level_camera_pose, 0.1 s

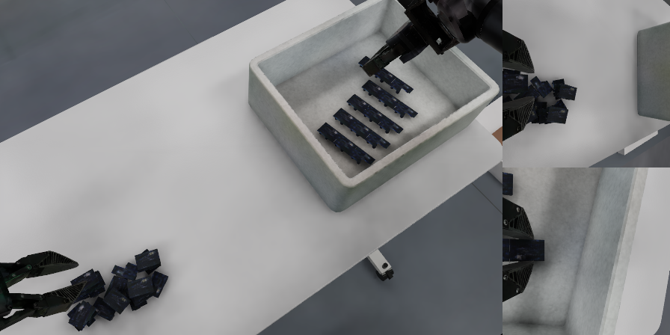R 253 788 650, -32 90 29, 68 1 73, 26. L -275 736 187, 62 68 39, 54 0 -84, 32. Camera 834, 0 89 46, 100 0 0
R563697412468590529568501573026 L431684297562568539554500416032

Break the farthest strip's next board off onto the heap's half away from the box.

R564699412469591529569500573000 L431683297562568540554500416032
